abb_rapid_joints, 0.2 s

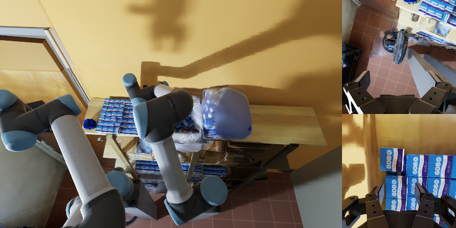R joints -152 -47 89 -139 -94 117, 576 226 31, 15 0 -99, -99 0 -15, 48. L joints -143 -117 116 -90 -91 18, 163 498 355, 2 0 -100, 33 -95 0, 85. Camera -151 -36 1126, 51 3 -86, 5 -100 0
T_ROB_R: MoveAbsJ [-152.1,-46.9,88.7,-139.1,-94.3,117.4], vmax, fine, tool0;
T_ROB_R: g_MoveTo 47.7;
T_ROB_L: MoveAbsJ [-143.3,-117.2,115.8,-89.9,-90.5,17.9], vmax, fine, tool0;
T_ROB_L: g_MoveTo 84.9;

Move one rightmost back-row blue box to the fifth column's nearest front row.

T_ROB_R: MoveAbsJ [-152.2,-46.0,88.4,-139.9,-94.3,117.3], vmax, fine, tool0;
T_ROB_R: g_MoveTo 47.8;
